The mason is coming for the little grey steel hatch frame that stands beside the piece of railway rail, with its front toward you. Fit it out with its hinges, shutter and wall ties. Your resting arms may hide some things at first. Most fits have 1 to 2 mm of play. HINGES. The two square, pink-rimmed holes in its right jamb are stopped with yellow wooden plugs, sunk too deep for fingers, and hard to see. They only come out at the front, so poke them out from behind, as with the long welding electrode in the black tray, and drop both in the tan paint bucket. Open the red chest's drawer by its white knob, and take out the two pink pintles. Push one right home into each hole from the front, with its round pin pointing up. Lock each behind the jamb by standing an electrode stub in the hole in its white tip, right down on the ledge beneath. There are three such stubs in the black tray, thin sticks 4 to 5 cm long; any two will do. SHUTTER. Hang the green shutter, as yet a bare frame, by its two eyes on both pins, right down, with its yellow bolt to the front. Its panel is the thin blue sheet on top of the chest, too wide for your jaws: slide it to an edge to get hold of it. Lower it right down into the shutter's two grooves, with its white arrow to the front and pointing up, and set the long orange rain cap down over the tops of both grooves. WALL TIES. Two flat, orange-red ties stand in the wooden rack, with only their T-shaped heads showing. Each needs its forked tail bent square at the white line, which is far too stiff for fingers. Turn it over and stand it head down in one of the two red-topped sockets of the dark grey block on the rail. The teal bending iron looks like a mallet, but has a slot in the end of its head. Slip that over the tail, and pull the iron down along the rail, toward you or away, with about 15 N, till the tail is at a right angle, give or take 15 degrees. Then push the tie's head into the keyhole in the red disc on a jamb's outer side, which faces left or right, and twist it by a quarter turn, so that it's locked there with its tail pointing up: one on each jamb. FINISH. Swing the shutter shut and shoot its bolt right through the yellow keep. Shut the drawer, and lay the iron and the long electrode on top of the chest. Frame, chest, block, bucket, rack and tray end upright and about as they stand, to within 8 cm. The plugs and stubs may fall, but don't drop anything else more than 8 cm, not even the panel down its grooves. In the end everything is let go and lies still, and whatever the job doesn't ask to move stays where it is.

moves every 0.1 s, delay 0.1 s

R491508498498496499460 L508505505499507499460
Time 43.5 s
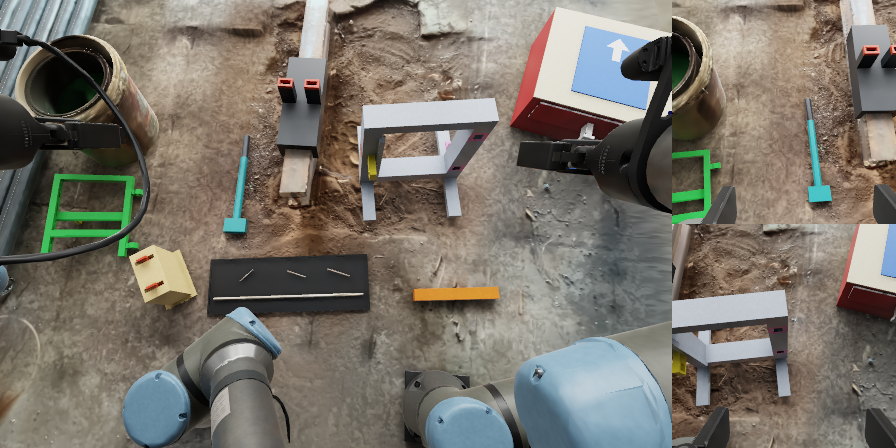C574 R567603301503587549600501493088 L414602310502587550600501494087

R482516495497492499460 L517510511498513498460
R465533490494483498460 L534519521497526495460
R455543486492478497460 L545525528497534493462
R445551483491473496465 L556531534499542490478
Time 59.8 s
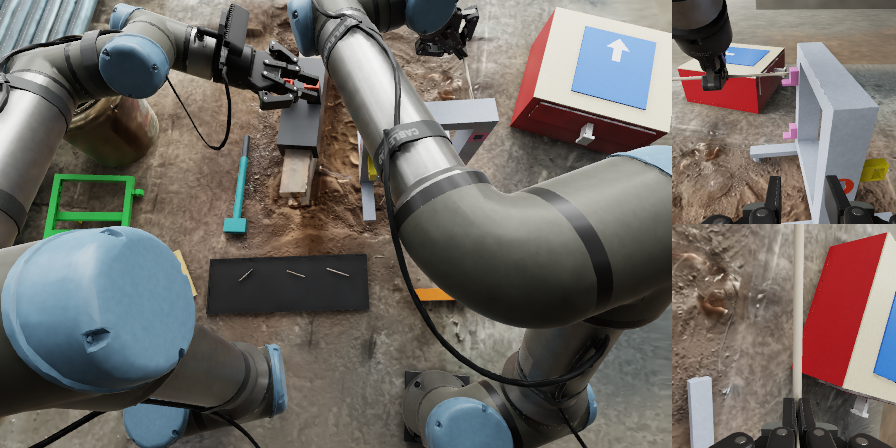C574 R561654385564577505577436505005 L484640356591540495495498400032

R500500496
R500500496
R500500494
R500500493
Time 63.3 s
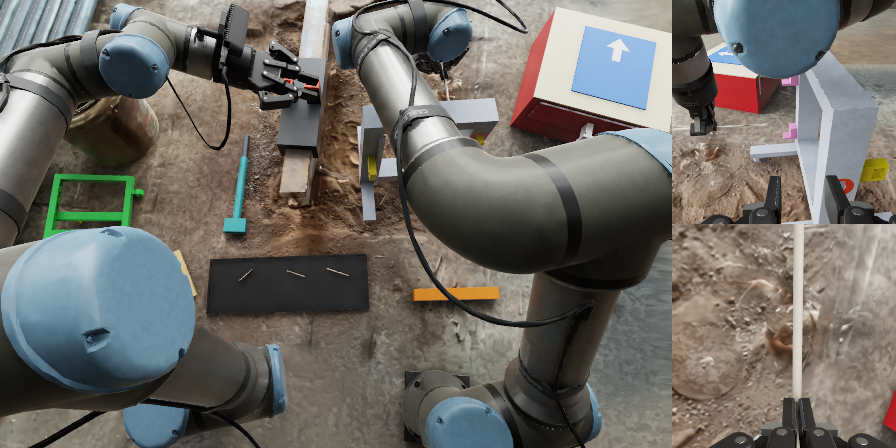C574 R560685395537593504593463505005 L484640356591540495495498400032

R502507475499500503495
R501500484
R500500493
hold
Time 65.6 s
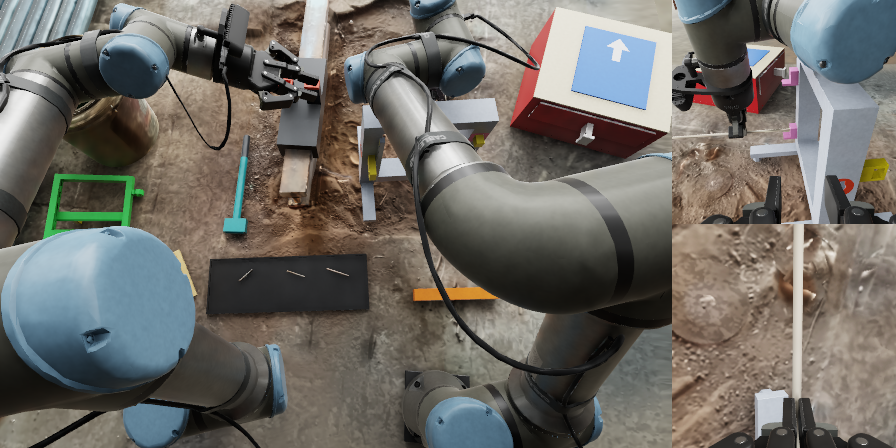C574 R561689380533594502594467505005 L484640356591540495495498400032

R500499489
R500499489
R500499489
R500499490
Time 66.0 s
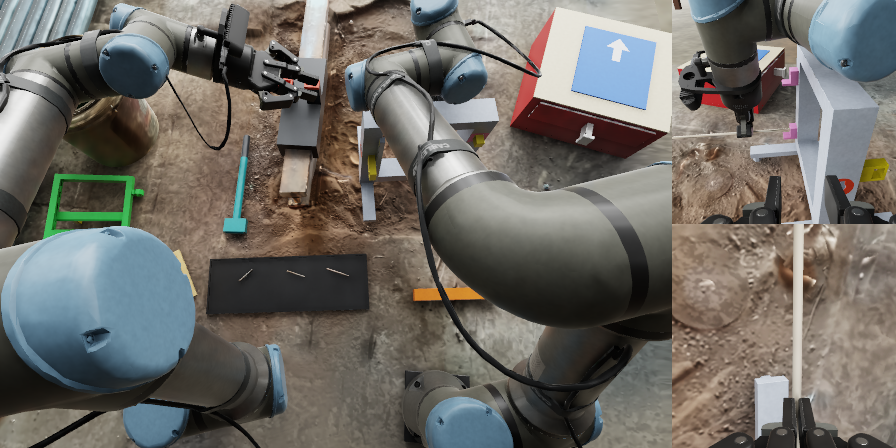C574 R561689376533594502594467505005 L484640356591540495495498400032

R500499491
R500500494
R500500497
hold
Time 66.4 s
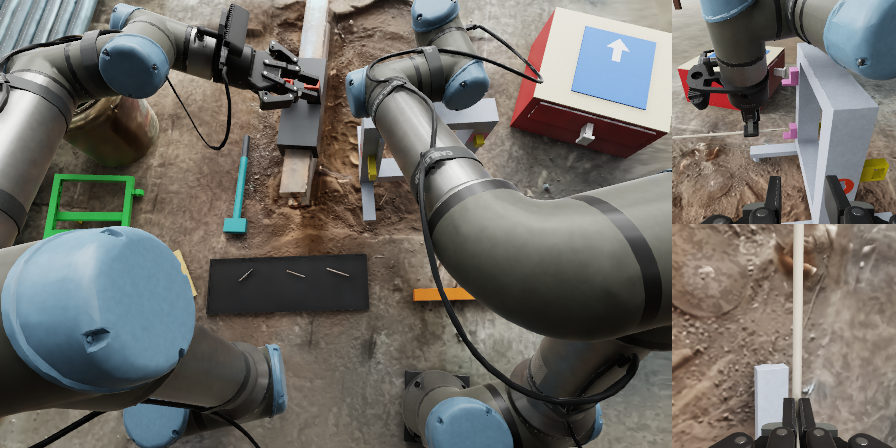C574 R561689373533594502594467505005 L484640356591540495495498400032

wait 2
R500500508 L502506491498499506500
R499500516 L505512482495497511500
R499500525 L511523463490492522500
R500501526 L514530452488487528500
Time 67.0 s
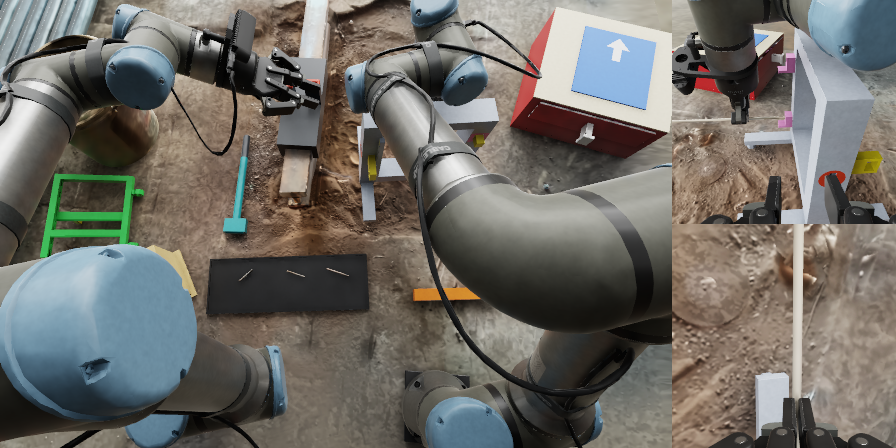C574 R561689377533594503594467505005 L485644352587548495498494400032

R500501531 L518535442487480532500
R500502534 L518536441488475530500
R504499535500502502495 L523536440491469526500
R510497533501504504495 L527535442493467522500
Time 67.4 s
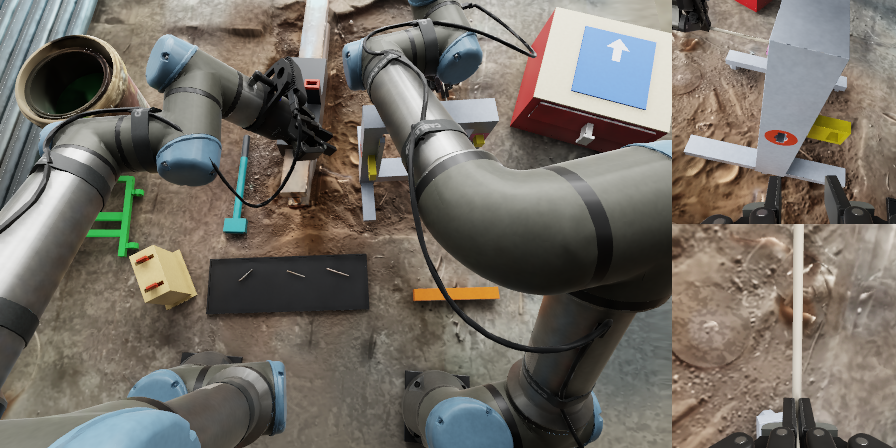C574 R561689388532595503594467505005 L492656331563577504528482406032

R529487524500507507495 L537533449495466517500
R545480516500509509495 L545531456494466513500
R562472508499511509495 L557530471499467507500
R567469505499512509495 L565530481502468504500
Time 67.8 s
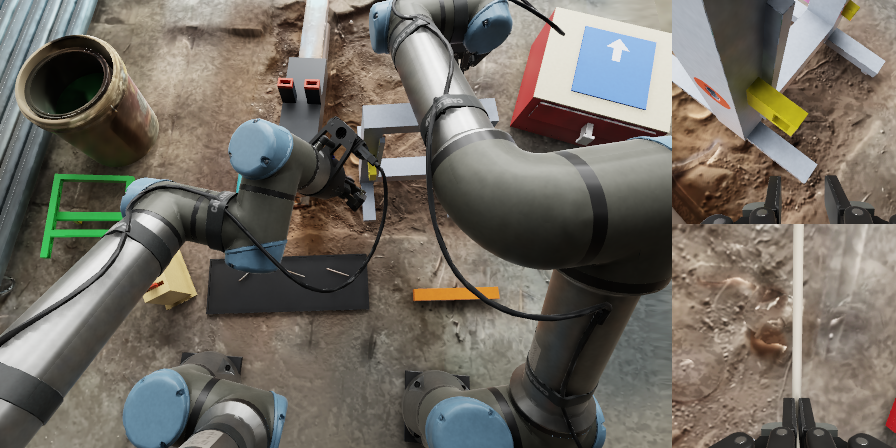C574 R572683396524597501597476496005 L506668314540589521568486428032

R571468503499512508495 L572527499509469501500
R571467502501512508495 L573523509512470499500
R571468501502512507495 L574519520515470500500
R571468501503512507495 L573516523515470502500
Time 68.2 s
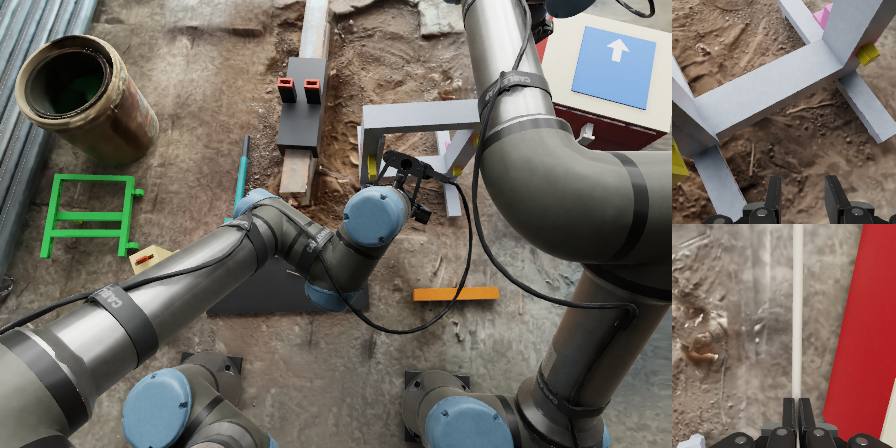C574 R597671398514599498597486481005 L532677313526586543591493459032

R564476502503510507495 L570512526516470503500
R558482501503509508495 L566510525517471502500
R538501501502506507495 L550507519514477501500
R525514500501504506495 L537504513510483501500
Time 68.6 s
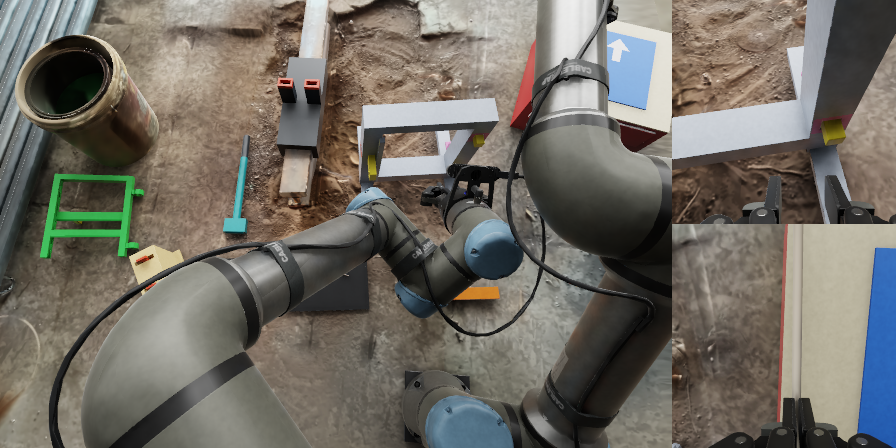C574 R619662398504600501595496468005 L557682323503575566600501494032

R509526500500502504495 L516502506505492501500
R505527499 L508501502502497500500
R500518499
R501510499
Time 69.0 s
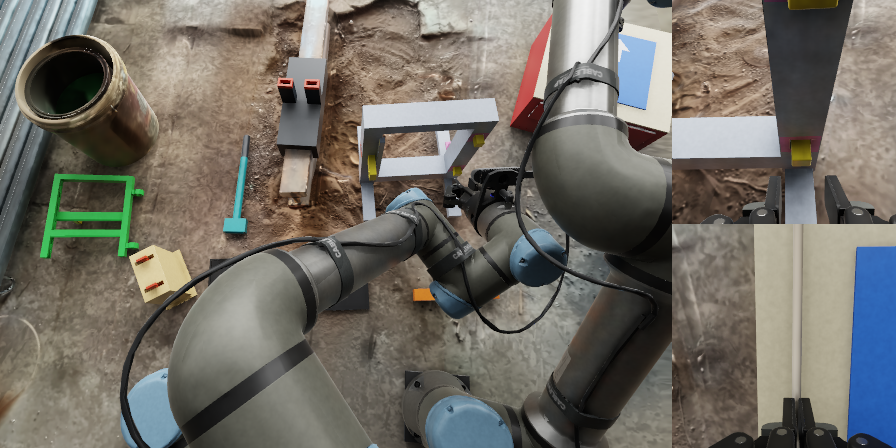C574 R623669398499600501594501466005 L563683325495571570600501505032

hold
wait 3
R501506500 L500503509
R501509499500500499495 L499506518
R500512499 L499511522
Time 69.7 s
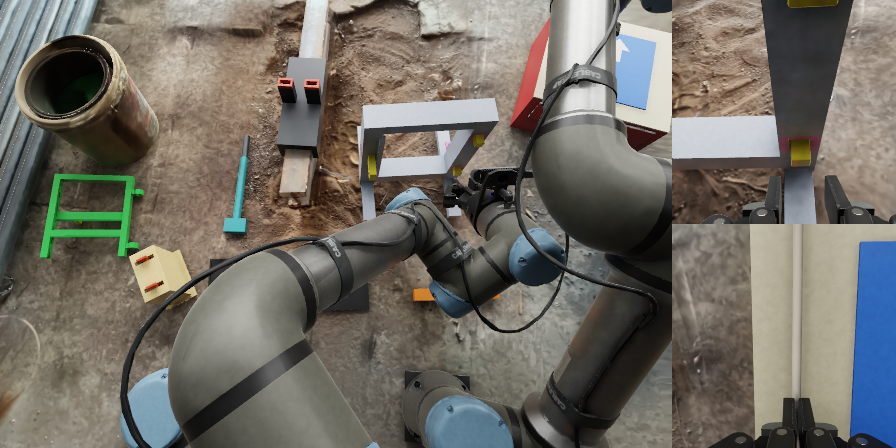C574 R623671398499600501594501466005 L563683326495571570600501505032

R500512498 L499514519
R499504500 L500512512
R500501499 L500508508
R500500499500499499516 L500504503
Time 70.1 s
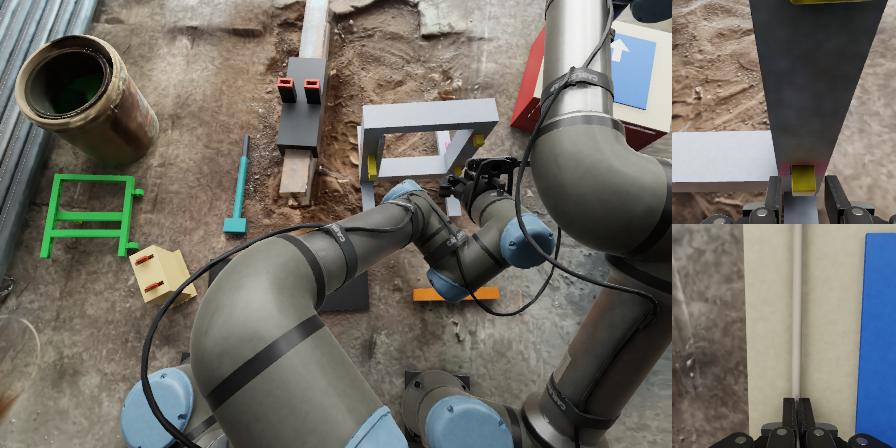C574 R624674398500600501594500466005 L563687332495571570600501505032

R500499499500499499516 L500502502
R500489499500500500516 L500501501500500500468
R499478500500500500505 L500501500500500500468
R499470501 L500501500500500500469
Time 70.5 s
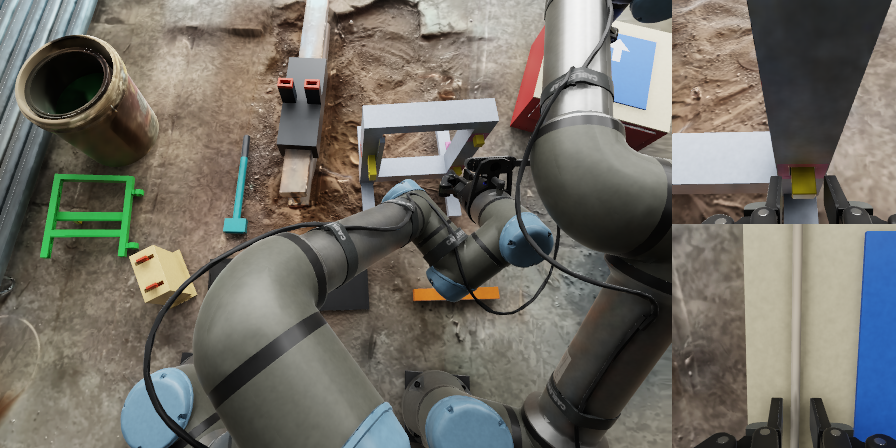C574 R623673398500600501594500466021 L563688333496571570600501505023

R501471500 L500501500500500500485
R500481501 L500501500500500500485
R500492500 L500501500500500500485
hold
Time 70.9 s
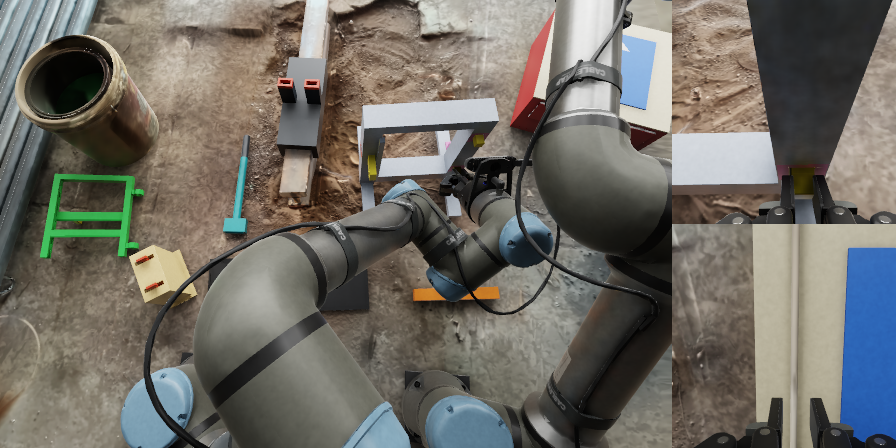C574 R624665398501600501594500466021 L563688333496571570600501505015

hold
hold
R503500493503500500521 L500501489
R507501486505500499521 L501501478
R514503469510499497520 L496495471502501500490
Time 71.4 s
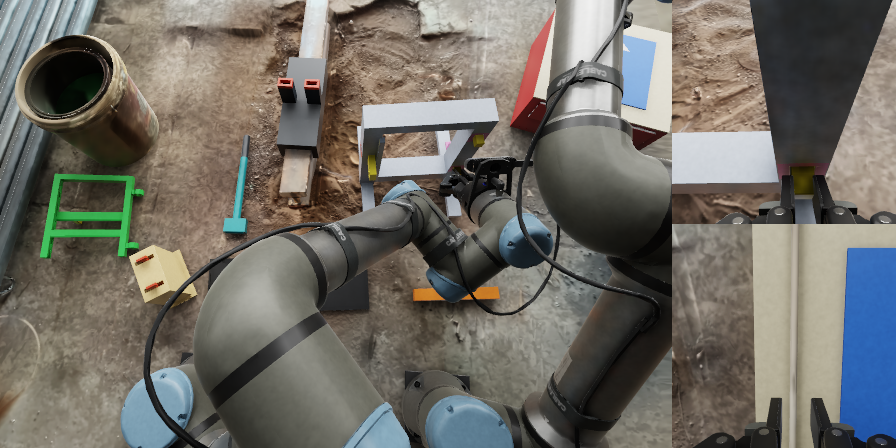C574 R624665397501600503594500466028 L563688331495571570600501505015

R520504459513499494507 L492486473505501500490
R522506443519499493500 L479467476511501500490
R521503438523500492500 L470455477515500500490
R514504432523500493500 L460442483517499500490
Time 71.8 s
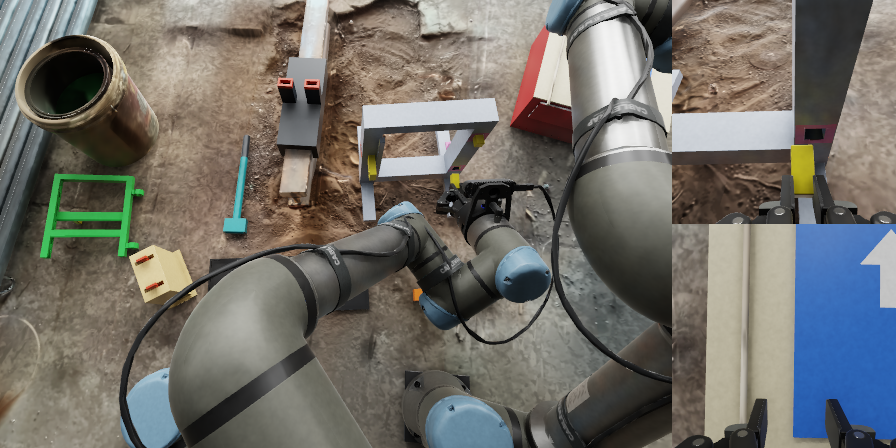C574 R631667381507597522594500467042 L558682322496565576600501505015

R510506432519500493500 L458438487517498500490
R505515437513500495500 L455434492517496499490
R503520442509501496500 L455434493517495499490
R500520458505501498500 L452436497515494498490
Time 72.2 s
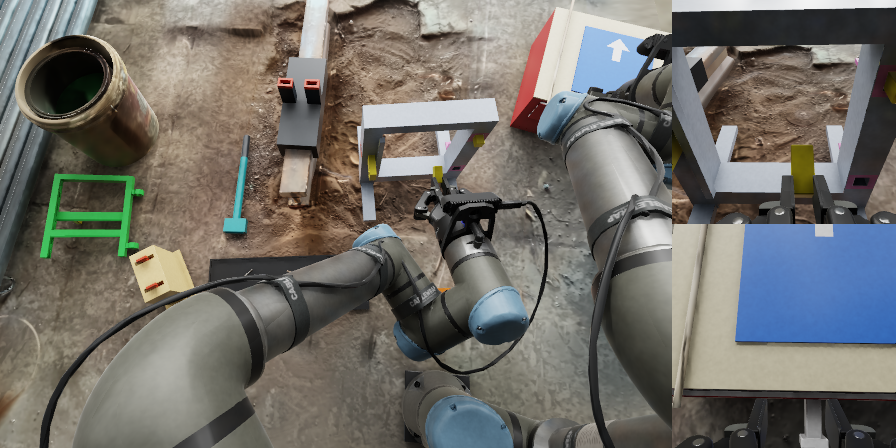C574 R634670357515589543594500467042 L543660317493547588600500508015

R500514470503501499500 L451438498513493498490
R500507487 L443450506508493499490
R501503494 L437460511505492501490
L430476520500492503490
